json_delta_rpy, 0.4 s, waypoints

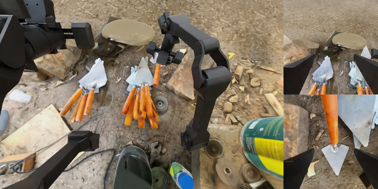R 430 -126 125, 1 1 -100, 38 92 2, 86. L 350 228 396, 78 -1 -63, 0 -100 1, 86. Camera 65 15 695, 27 -4 -96, -1 -100 4

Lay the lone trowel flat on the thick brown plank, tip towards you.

{"right": {"position": {"x": -1.4, "y": 5.6, "z": -15.5}, "rotation": {"roll": -0.5, "pitch": 2.2, "yaw": 8.7}}}
